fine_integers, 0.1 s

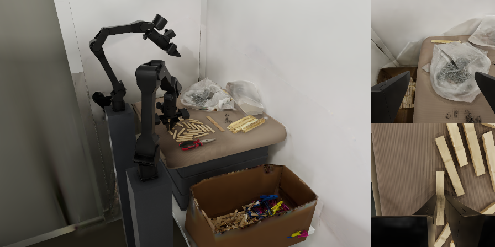R 184 -34 15, 0 17 -99, 100 1 0, 7. L 354 307 284, 77 0 -64, -1 -100 -1, 86. Camera -164 -1051 632, 34 81 -48, 92 -39 1
18422,-3363,1474,-21229,-21486,-1813,679,35385,30747,28385,-28336,204,-13356,8600

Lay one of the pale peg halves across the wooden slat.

18787,-3278,2150,-21458,-21258,-1857,0,35388,30746,28404,-28333,199,-13366,8600
